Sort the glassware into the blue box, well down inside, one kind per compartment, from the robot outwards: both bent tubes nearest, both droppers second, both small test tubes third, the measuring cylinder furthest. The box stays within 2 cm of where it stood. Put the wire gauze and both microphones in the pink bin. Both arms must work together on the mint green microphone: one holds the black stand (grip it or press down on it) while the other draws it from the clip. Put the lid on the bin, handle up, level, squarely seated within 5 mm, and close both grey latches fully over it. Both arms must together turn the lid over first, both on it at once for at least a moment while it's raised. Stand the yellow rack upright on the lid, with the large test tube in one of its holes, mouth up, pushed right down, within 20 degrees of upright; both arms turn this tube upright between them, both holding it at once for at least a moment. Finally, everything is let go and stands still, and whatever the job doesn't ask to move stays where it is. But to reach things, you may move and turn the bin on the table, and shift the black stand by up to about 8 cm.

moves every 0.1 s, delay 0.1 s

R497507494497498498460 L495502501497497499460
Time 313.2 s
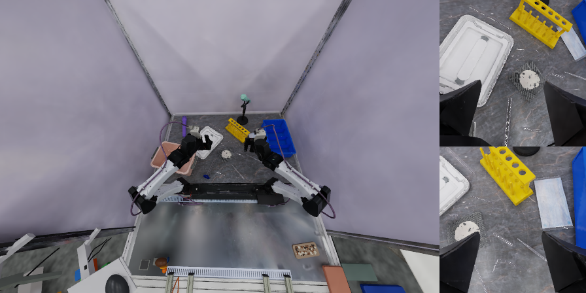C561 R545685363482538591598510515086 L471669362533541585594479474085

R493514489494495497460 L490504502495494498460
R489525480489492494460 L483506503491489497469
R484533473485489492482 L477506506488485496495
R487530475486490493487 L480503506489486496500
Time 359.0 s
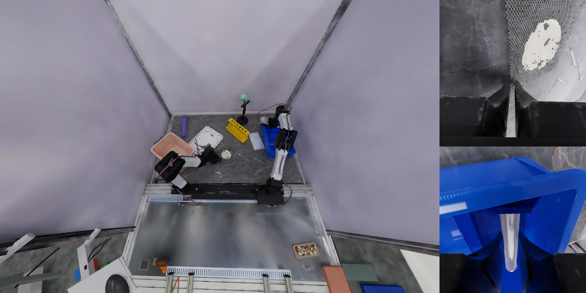C561 R608730429477593527504473596019 L491732356545577546575440528006

L500496500
L500497501
L501497502
L501498502
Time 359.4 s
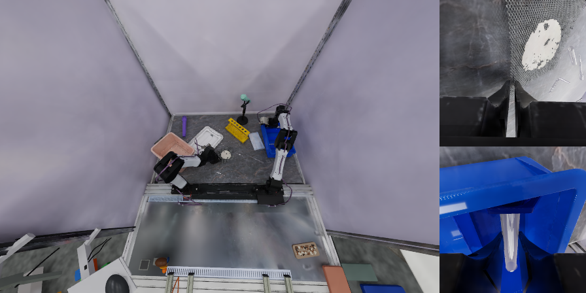C561 R608730429477593527504473596019 L491732355543578545576442529006

L501498502
L501498502
L501498503
L501498502
L501498502
L501498502
L501498502
R500501500500500500514 L501485502
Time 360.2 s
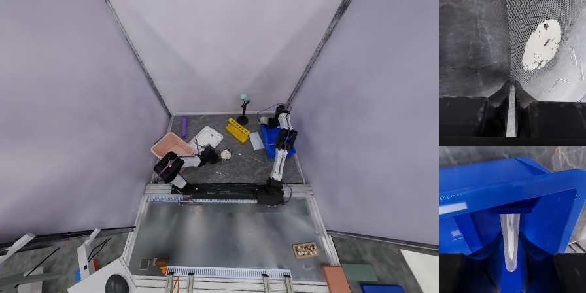C561 R608730429477593527504473596019 L491732355543578545576442528006

R500501500500500500506 L501472502
R500488498501500500505 L501450501
R500476497502500499500 L503432500
R500453493504500499500 L495423499498499498497
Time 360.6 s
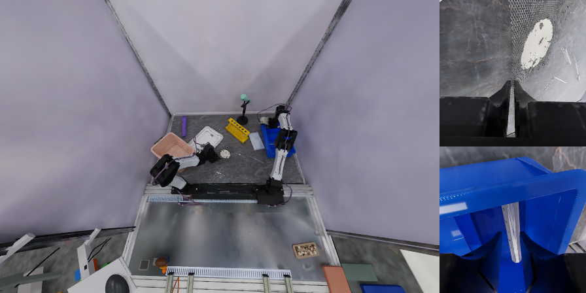C561 R608729429477593527504473596025 L490724356541578547577443528004

R500435489506500499500 L485425495496497500498
R494432476504502500505 L472434491493494503498
R488435465501504501505 L462441490490492505498
R482460456496506503500 L462452490490492505498
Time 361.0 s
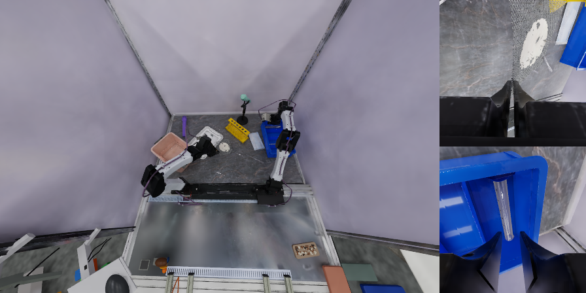C561 R607712427478592533503467594027 L487698358540576551575441529003

R477486452490508505500 L466459490491493504498
R475507452487508506500 L471465489491494503498
R481515465488507506500 L480475490493496501499
R483513465489508505500 L482471493494496500499
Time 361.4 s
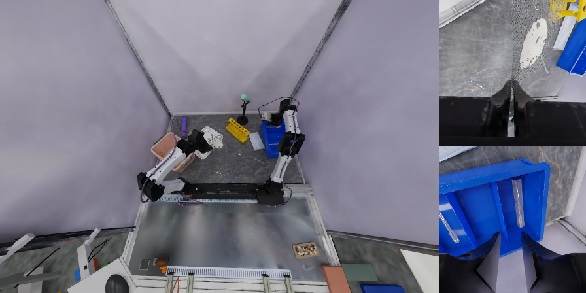C561 R600703413476592530508471595029 L476684357531581550575447539003

R483506465492509505500 L482468494495496500499
R479504459492510505500 L480460497496495500499
R482499470495508504500 L486467499497496499499
R482498473497508503500 L480477498495495500499
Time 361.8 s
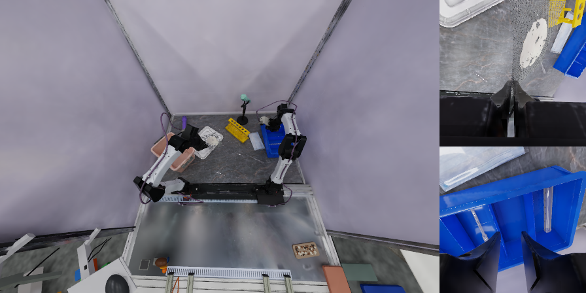C561 R595705401474594523515481597029 L469672356527582550574449544003

R482503471496509504500 L474485497493495501499
R478508462494509504500 L467482498494494501499
R483504472496508503500 L477483499496496499499
R483502474497508503500 L476490497496498498499
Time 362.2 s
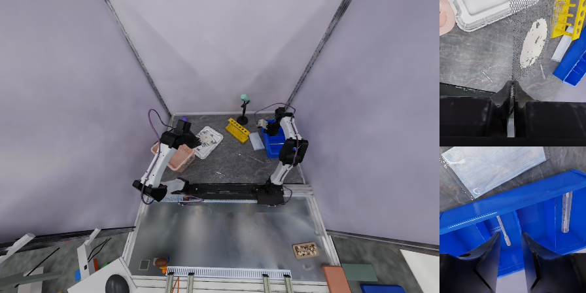C561 R588704390473594520521485597029 L458666357518585550572454552003

R483503474497509503500 L474498497495499498499
R480508466495510504500 L466499499495497497499
R483506472495508504500 L475496500498499496499
R484510474496509504500 L477494500499501496499
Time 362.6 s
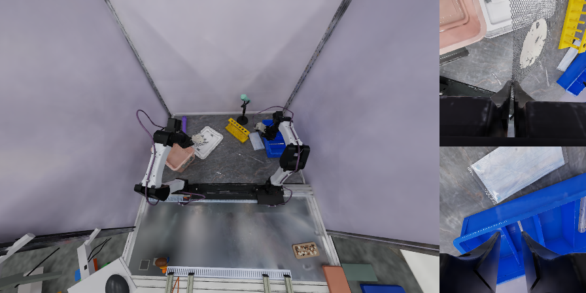C561 R583704380471594520527488595029 L445666356511588546569460560003

R484517474495509504500 L476494500500501496499
R481525468494510504500 L468493501500500496499
R483520476495508503500 L476494503501500496499
R485521480496509504500 L477498504501501496499
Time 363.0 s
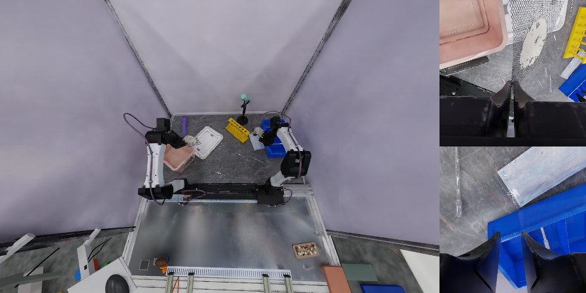C561 R577708370470594518533493594029 L432666355506589545566463565003

R486525482497509504500 L477502505501502496499
R484533477495510504500 L469505506500500496499
R486527482496508503500 L475505507501500496499
R487522487497508503500 L477508508501501496499
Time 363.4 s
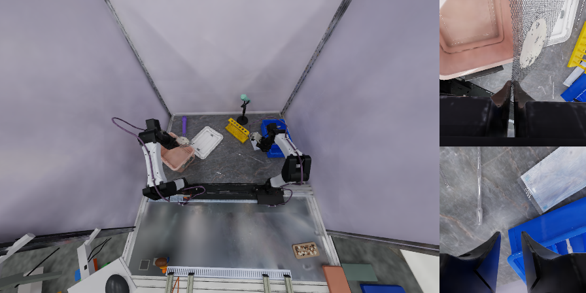C561 R573715361468593516539498592029 L420667354502590543564466569003

R488522488498508503500 L476510508501501496499
R487525484497508503500 L468514509501499497499
R489521487497507503500 L476514509501499496499
R490520491498507503500 L478520511502500496499
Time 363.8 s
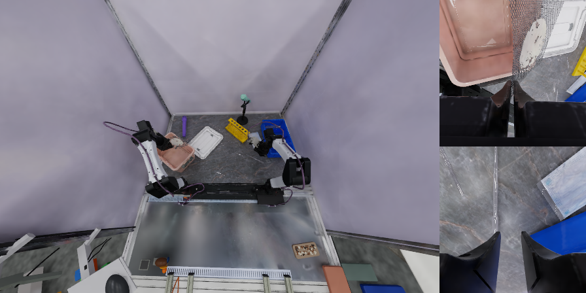C561 R569721355467593515544501590029 L410670353498591540561469573003

R491522493498506503500 L478525513503501496499
R492521492498505502500 L479524514504500496499
R494519496498504501500 L485531516505500496499
R497516501499503501500 L492537517506502496499
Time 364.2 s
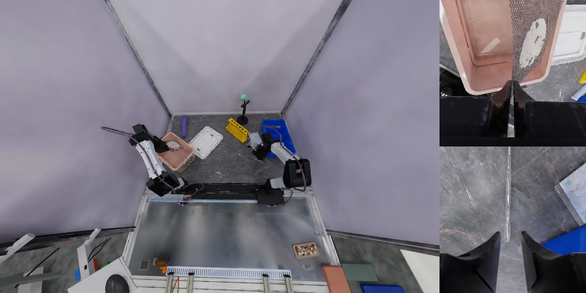C561 R567726351466593515547503588029 L402677352497593537560472575003

R498513504 L498530517507502496499
R499511503 L499530516509501497499
R499508502 L499530518511501498499
R500508500497502500500 L500526516510501498499
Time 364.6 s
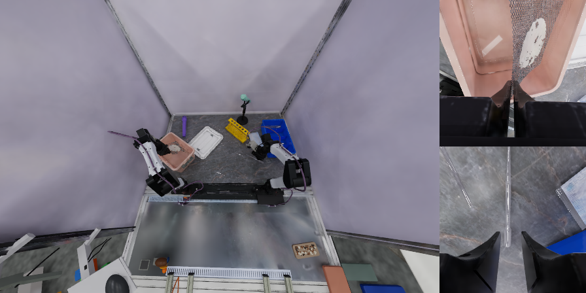C561 R566728352465592517548502588029 L401689352498594534560474575003

R500508499497502500500 L500527516509500497499
R500508499497502500500 L499524519510500498499
R500508498497502500500 L500527517509500497499
R500507498497501499500 L501525515509500497499
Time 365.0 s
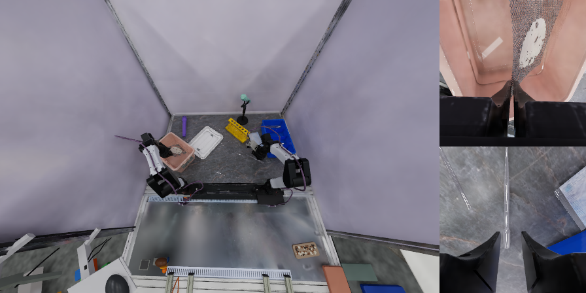C561 R566728352465592517549502587029 L401698352498594535560473575003

R500504498 L501519516509500497499
L501515515509500497499
L501511515509500497499
L502510514509500497499
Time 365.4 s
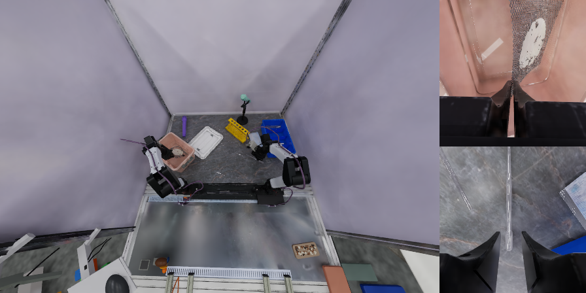C561 R566730351465592516550504587029 L401705352498594535561473575003

L503507513508500496499
L503507512507500496499
L503507512507500496499
R502499501 L504510511507500496499
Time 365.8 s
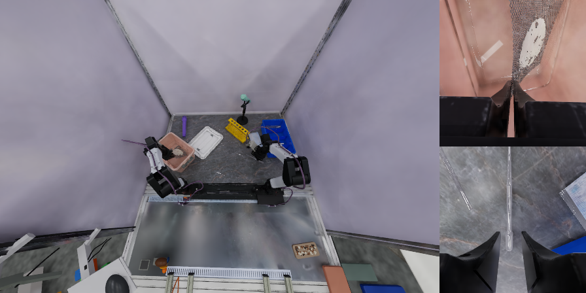C561 R566730351465592515550504587029 L400707353497593537561473575003

R502499501 L505509510506500495499
L505506510506500495499
L504502511506500495499
L505502510506500495499
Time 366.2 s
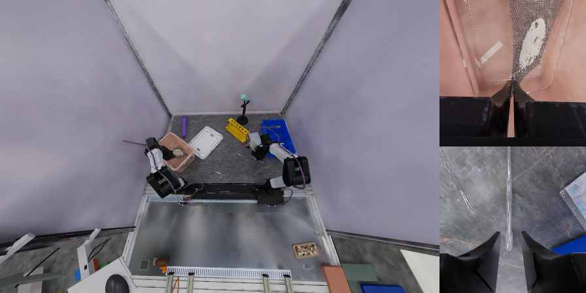C561 R566730351466593516550504587029 L400709353496593537561473574003

L505502509506500495499
L505502509506500495499
L505502508505500495499
L504501507504500496499
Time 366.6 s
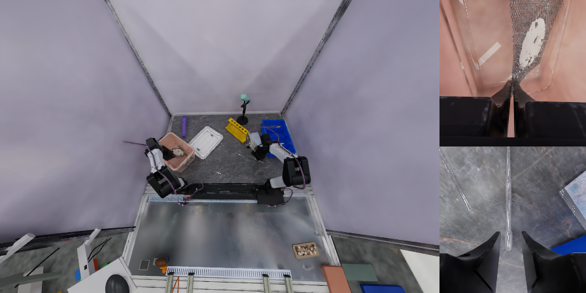C561 R566730351466593516550504587029 L400710354498592539561470573003

L503500505503500497499
L503500503
L502500502
hold
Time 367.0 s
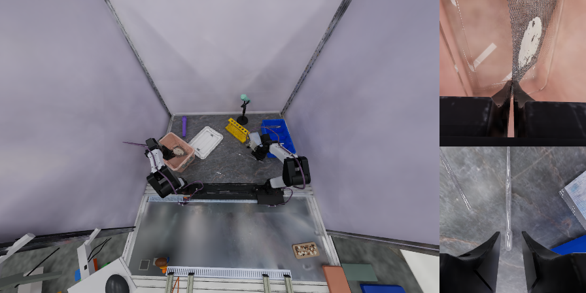C561 R566730351466593516550504587029 L401710356500591542560466573002

hold
hold
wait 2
R498501501498501497500
R497502501496501494500
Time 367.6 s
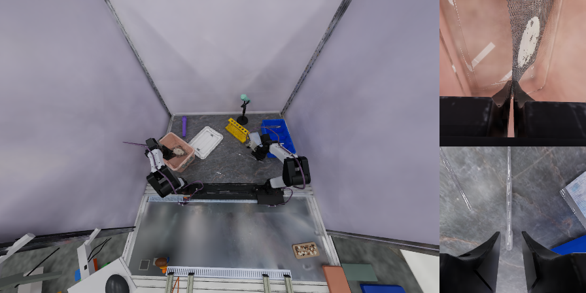C561 R566730351466593515550504587029 L401710356500590543560466572002

R496508501494501491500
R495513500493502490500
R498517499495503492500
R500519500498504495500
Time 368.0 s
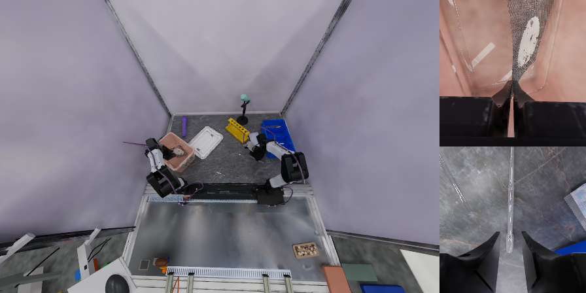C561 R565733351473596509549505587029 L401710356501590543560466572002

R501517503501504498500
R500517503502503499500
R500517499
R500515497
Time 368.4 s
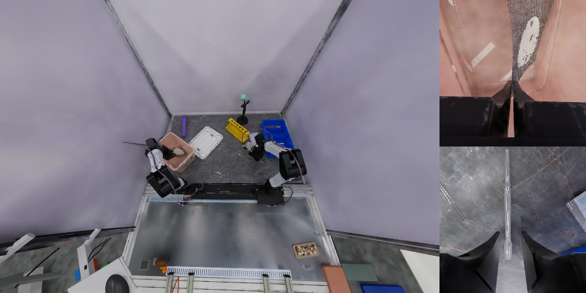C561 R565736352476597509550504586029 L401710356501590543560466572002

R499511497
R499509496
R499509496499501500470
R499509496499501500470
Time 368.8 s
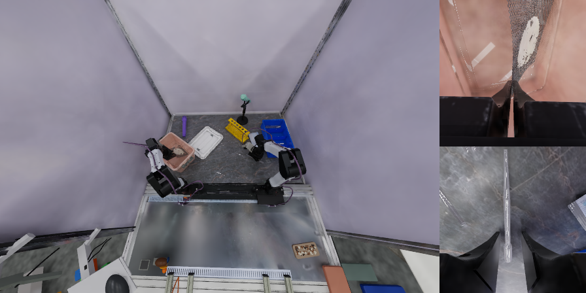C561 R565737352476597510551504586024 L401710356501590543560466572002

R499509495499501500481
R499509493498501500494
R500509493498500500494
R500509493498500500494
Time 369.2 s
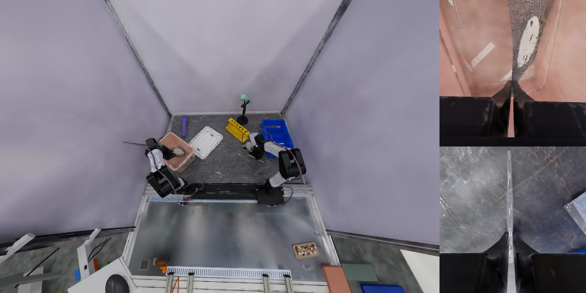C561 R565737353477597511552503586006 L401710356501590543560466572002

R499506493
R499503493
R500500493
R500497493
R499494493
R499493493
R499493494
R499493494
R499493494
R499493495
R499494497
R499495500
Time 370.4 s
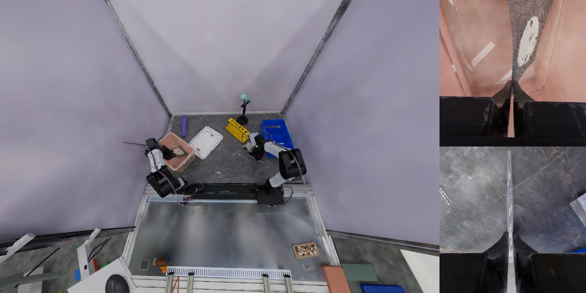C561 R565736351477597509551504586006 L401710356501591542560466573002

R499496503
R498498504
R498498504
R498498504
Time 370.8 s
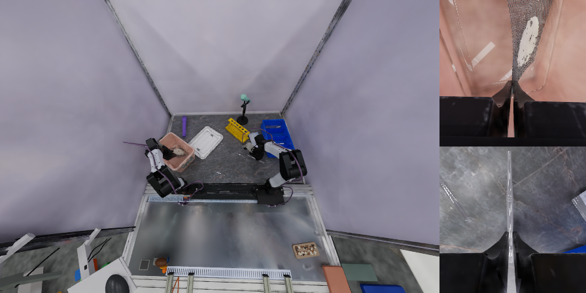C561 R565736351477597509552504586006 L401710356501591542560466573002

R499499504
R499499504
R499499504
R499499503
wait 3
R500488499 L500500500500500500521
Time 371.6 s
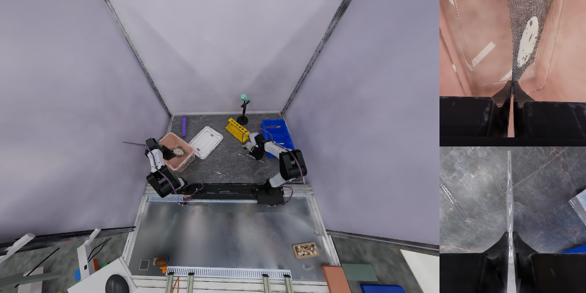C561 R565735351477597509552504586006 L401710356501591542560466573002

R500476499 L500500500500500500521
R503455501500497500494 L500488497500500500518
R506441500499494500494 L500476493
R511433498498490499494 L499455487
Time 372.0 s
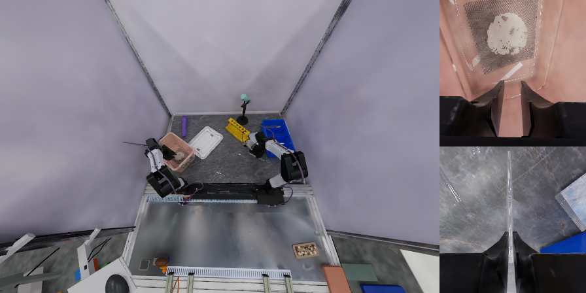C561 R564727354476596512551502586006 L401709355501591542560466573022

R515433493495486498494 L499439481
R525440494493483497494 L501430475
R532445497492481497494 L506429471
R539468502491481497494 L510449487497505498540
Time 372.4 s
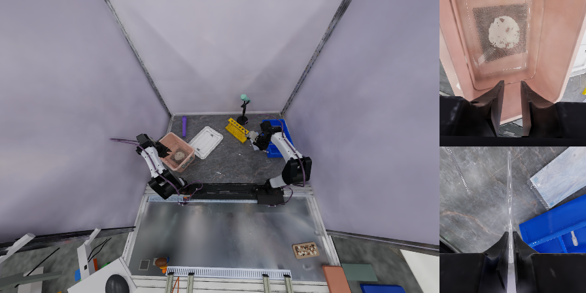C561 R568703359474596515543498590006 L398689353496589545559466573022

R541490506490482497494 L513468505497508499540
R540506507489482498494 L513485522497510500529
R527509504491485499494 L509496519496508499500
R526506509495485500494 L502498526499505502500
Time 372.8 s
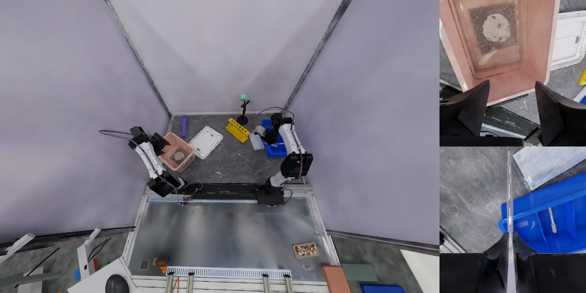C561 R581696365475597508533500595006 L400677356498589545565467569062

R527505512496485500494 L499499532501504504500
R533504518497485500494 L498499543502505506500
R529507514496488500494 L497499539503505506500
R528510513495488500494 L493498542504504507500
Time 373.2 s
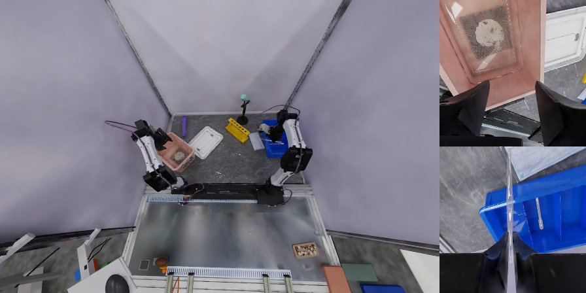C561 R590696371475597506523500597006 L402677364499590543570470564062

R528512513495487500494 L492497544505504508500
R533512518496486500494 L492495552506505509500
R528513512496488500494 L495497544505505507500
R527518510495489501494 L494497544505505507500
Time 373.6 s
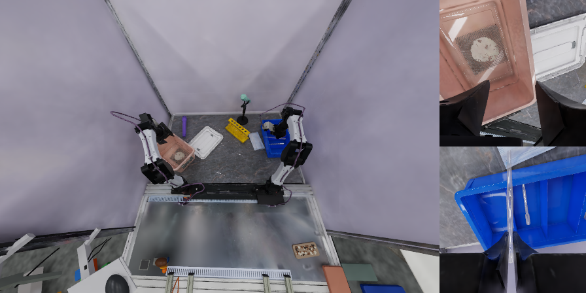C561 R599697378475597504515500599006 L402677376497589545576473559062

R525520510495488501494 L494496544506505508500
R528524514495487500494 L494495552506506509500
R523523510495489501494 L496497543506506508500
R521525505495491500494 L495498543505506508500
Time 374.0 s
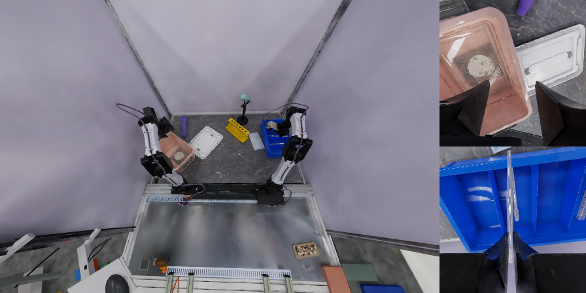C561 R607701384475597502507500600006 L401677388494588547580476555062

R517526503496491500494 L494498543505507509500
R517528504496491500494 L493495552506508510500
R515526504497493500494 L495498542505507508500
R512530504497494499494 L497502542504507508500
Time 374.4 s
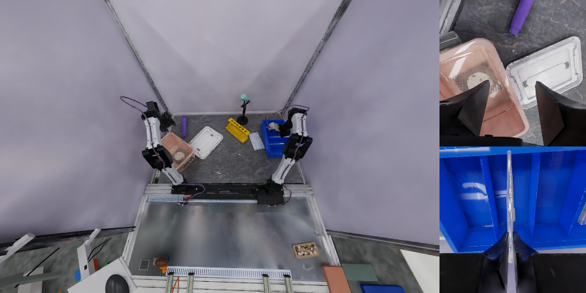C561 R611707386474597498501502600006 L401677400492586550584479549062

R510532502498496499494 L497504542504508508500
R508537500498496499494 L496503550506509510500
R506536495496497500494 L498505539504508508500
R506538494496498500494 L498514535504508508500
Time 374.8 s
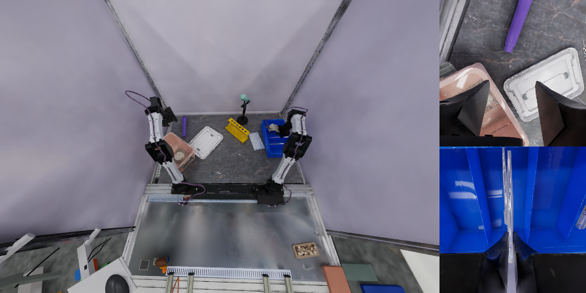C561 R613712388475597499498500600006 L401678412491585552589483543062

R506540495496498500494 L497519534505508509500
R505545494495498500494 L495524540506509510500
R504539494495498500494 L496521535506508509500
R504537493496498500494 L497528535505508509500
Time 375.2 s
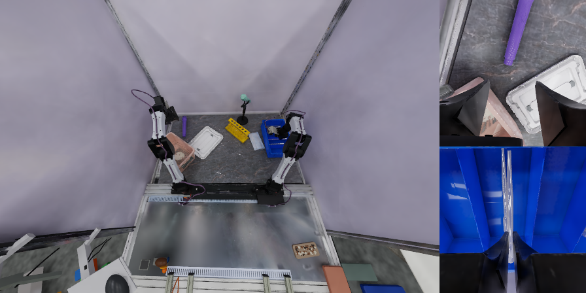C561 R613719388474597499497500600006 L401684420490583554592488536062

R503535492496498499494 L497530534505508509500
R503537491496498500494 L497536537505509510500
R503531492496499500494 L498534530504508508500
R504528492495499500494 L498538530503508508500
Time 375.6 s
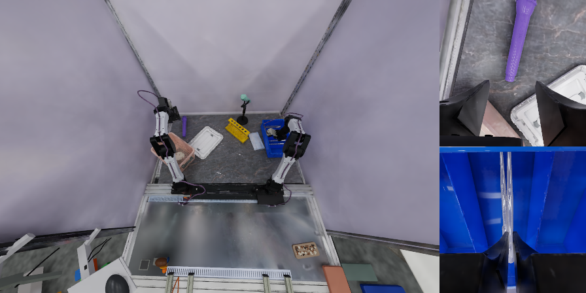C561 R613726389474597499497500600006 L401691428488581558595493530062

R503527491495499500494 L498537531504508508500
R502527489494499500494 L497538536505509509500
R502525487494499500494 L499532530504507508500
R502523487494499500494 L499533528504507508500
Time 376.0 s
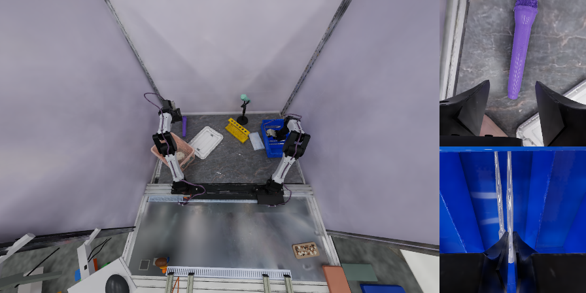C561 R614728390475597500497499600006 L401701435488579560597497523062

R502520486494499500494 L499528527505507508500
R502519486494499500494 L498525528506507508500
R501518486493499500494 L499523524505506506500
R501518486493499500494 L499522520503505506500
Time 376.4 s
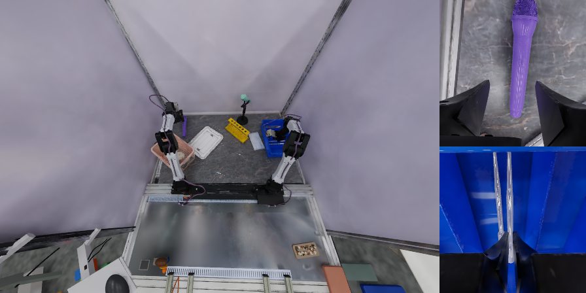C561 R614730390475597501497499600006 L401709441487578562598502518062

R502516487494499500494 L500518517504504505500
R502511490496499500494 L500513517504504505500
R502504495 L500509517505504504500
L500510515504503504500
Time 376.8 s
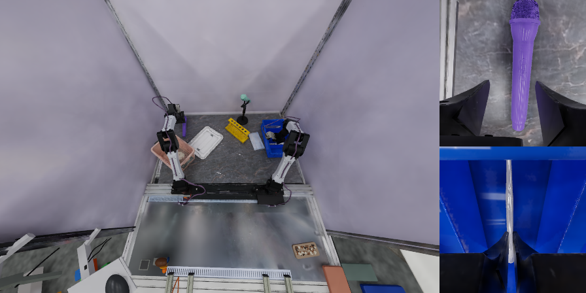C561 R614734386474597495497504600006 L401715443487577562599505514062

L500508513504503503500
L501507512504502503500
L501506511504502503500
L501509510504502502500
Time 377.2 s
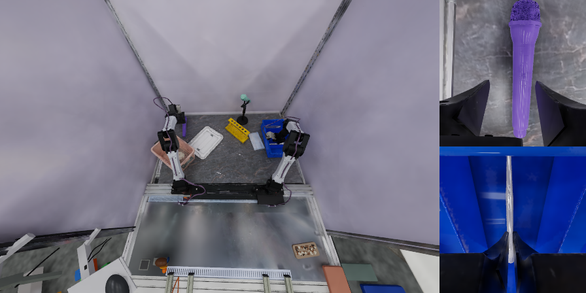C561 R614734386475597495496504600006 L401717445487577563599506513062

L501510508503502502500
L501512506
L502513504
L502514503
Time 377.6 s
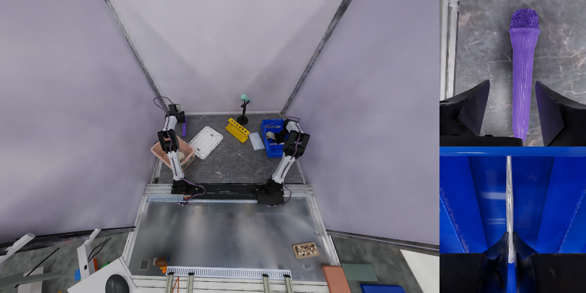C561 R614734386475597495496504600006 L401716446487575565599506513062

L502514502
L502513502
L502512501
L502507502
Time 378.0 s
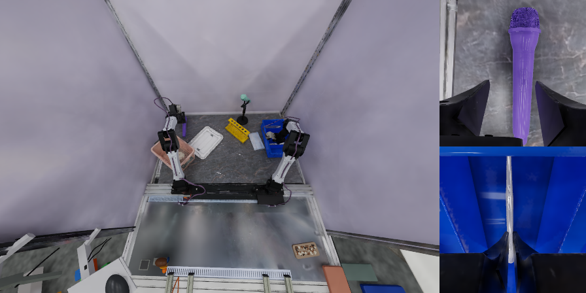C561 R614734386475597495496504600006 L401719447487575565599507512062

L501501502
L500497502
L499496501
L499497500
